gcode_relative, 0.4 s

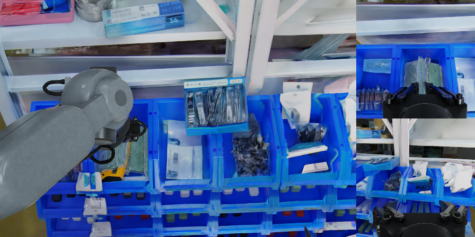R 531 -224 84, 95 12 -27, 13 -99 3, 89. L 726 145 83, 42 -1 -91, -1 -100 0, 15. Camera 138 56 968, 58 -2 -81, -4 -100 0

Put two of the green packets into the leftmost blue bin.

T2 G91 G1 X-1.4 Y18.7 Z37.0 A0.1 B-0.7 C0.4 S0.0
